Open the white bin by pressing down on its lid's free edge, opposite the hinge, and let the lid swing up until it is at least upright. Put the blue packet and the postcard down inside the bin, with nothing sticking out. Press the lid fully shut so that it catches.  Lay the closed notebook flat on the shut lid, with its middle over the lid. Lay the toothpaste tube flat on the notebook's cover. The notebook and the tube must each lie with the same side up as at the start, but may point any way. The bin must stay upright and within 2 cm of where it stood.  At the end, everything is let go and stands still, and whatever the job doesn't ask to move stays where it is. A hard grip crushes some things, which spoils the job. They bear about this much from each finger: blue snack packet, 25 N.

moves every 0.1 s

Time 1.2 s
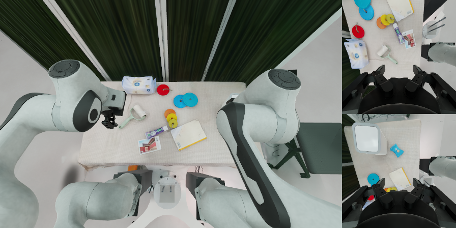C568 R567647301500600503494503400085e559565181 L440648307500600501495501400085e434565187

R505503504499496499465
R510506507498492498465
R523513517495484496468
R532518523494476494478
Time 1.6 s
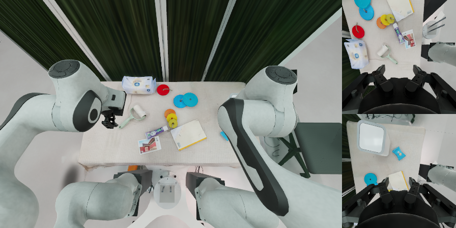C568 R573651305504600499512498401057e560562188 L440648307500600501495501400085e434565187

R538520528492472493488
R538519527492470493500
R538517525492469493500
R538517524493469494500
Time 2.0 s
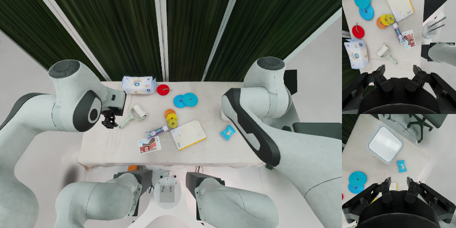C568 R589659315517598492553484417050e563557208 L440648307500600501495501400085e434565187

R537517522492469494500
R537516523492469494500
R535514522492469494500
R534514521492469495500
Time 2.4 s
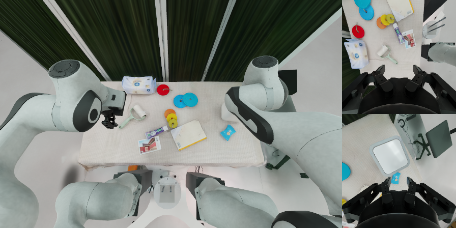C568 R603666324529595491582470452050e565557222 L440648307500600501495501400085e434565187

R531512518492471496500
R528511517493473496500
R519509511495481497500
R511508506497489498500
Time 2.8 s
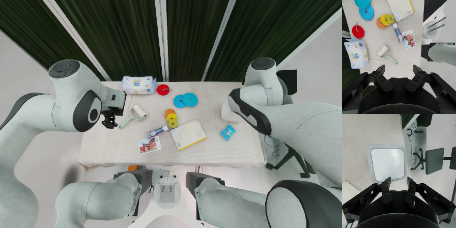C568 R613670330536593494592463484050e566558230 L440648307500600501495501400085e434565187

R504503503499495499500
R502501502
hold
hold
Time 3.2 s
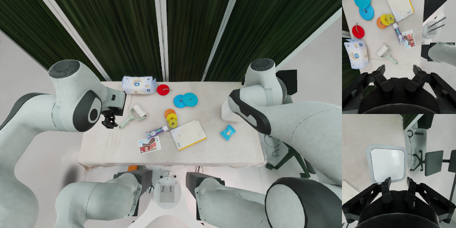C568 R614670330537593495592463486050e566558231 L440648307500600501495501400085e434565187

hold
R500508500
R500515500
R501520501
R501519501
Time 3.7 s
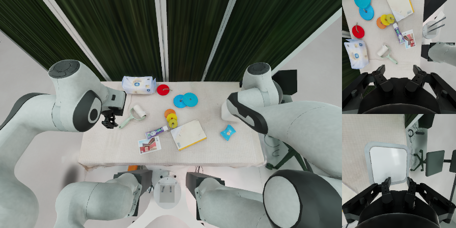C568 R613676330537593494592463486050e567558233 L440648307500600501495501400085e434565187

R501513501
R500509500
R500505501
R501504501
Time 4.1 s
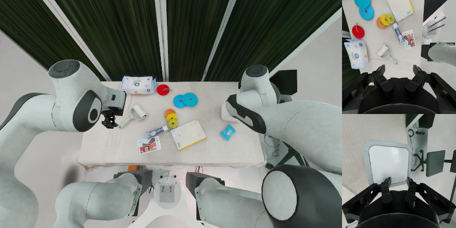C568 R613678330537593495592463486050e567559235 L440648307500600501495501400085e434565187

R501503501
R501503500
R501502500
R501502500
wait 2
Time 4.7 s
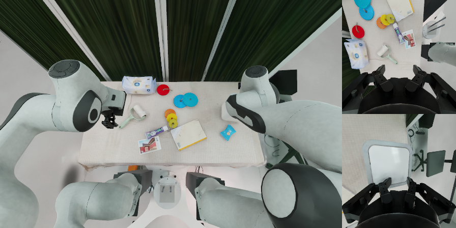C568 R614679330537593495592463486050e567559235 L440648307500600501495501400085e434565187

hold
hold
hold
R500492500 L504506498498497498465
R500485500 L509511495496495497465
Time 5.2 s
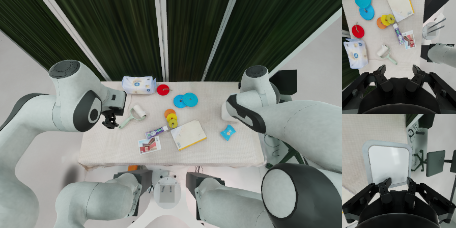C568 R614678330537593495592462486050e567559234 L441649306502600499497499400077e434565189

R505478489501503504500 L521526491490488493468
R508477478503507509500 L531535488486483491477
R518481458507515516500 L539544486484479490486
R523484447510521519500 L541546487484476490495
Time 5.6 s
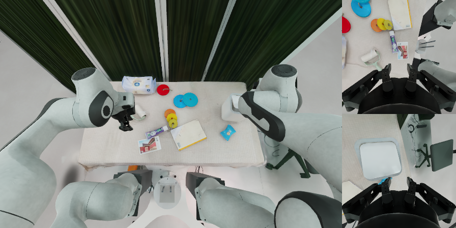C568 R620670319522597496592478468050e567557221 L453664300517597482523478405050e434560200

R522487439511525517500 L540548485484474490500
R518486440510527513500 L538549484484474491500
R512483440507530509500 L536549483485474492500
R513481440506531507500 L537549481485474491500
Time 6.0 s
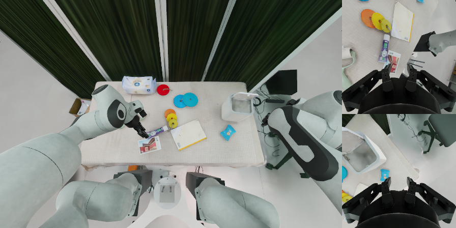C568 R629664294505600504571499430050e564559198 L469684293539587470551453428050e436557216

R513477440503532504500 L535550479484474491500
R512477440500532503500 L535550479484475490500
R511478443497530503500 L533544481486477491500
R510479448497528503500 L532540483487479492500
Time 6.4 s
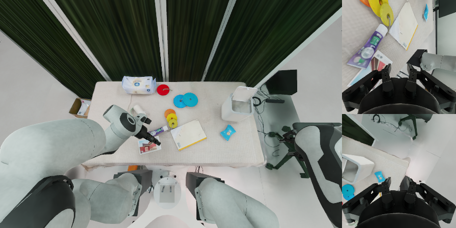C568 R635655269502600502531502405050e553564184 L482703284561574469564432463050e439558236

R507485464497519502500 L521529489492488495500
R503490477498511502500 L512521496497495497500
R499496493499505501500 L504507503
R499498498 L501502501
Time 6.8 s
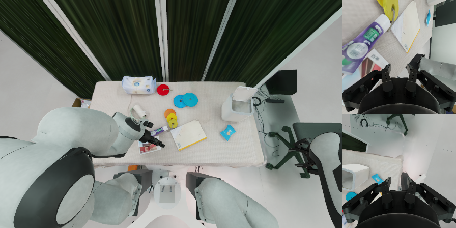C568 R637652260500600500516500401050e549566182 L487710282566569471564428472050e442560247

R499499502
R498499501
R498499501
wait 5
L500506499500498500500
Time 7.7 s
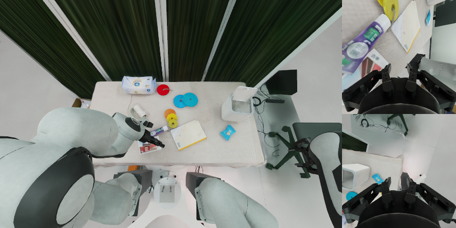C568 R637651261500600500517500401050e549566182 L487710282566570471564428472050e442560248

L500511499
L500516498500497500500
L500516500
L500512501
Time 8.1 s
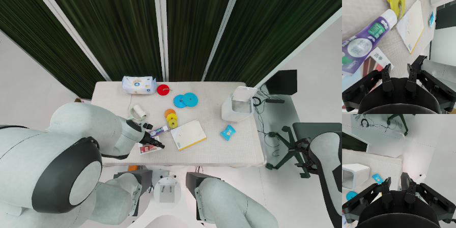C568 R637651261500600500517500401050e549566182 L486715281567570473565428474050e444562253

L499508501
L491503501500498500500
L482502499500497500500
L469501496500496500500
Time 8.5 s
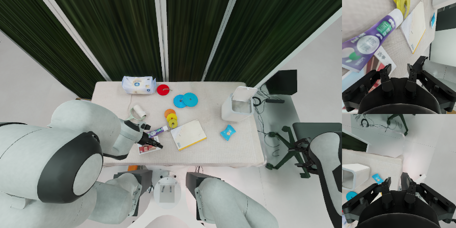C568 R637651261500600500517500401050e549566182 L482717281568569476565428476050e442563255

L463500494500496500500
L467499495500496500500
L468500496499496500500
L466501496499496500500
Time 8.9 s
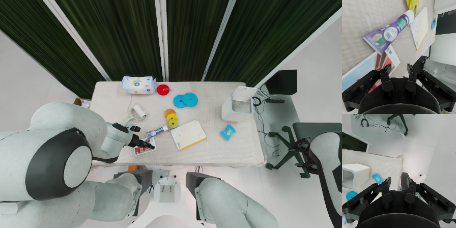C568 R637651261500600500517500401050e549566182 L469717279569569480567428481050e437562253

L466501496500496500500
L466500497500496500500
L467499498500496500500
L467500499499497500500
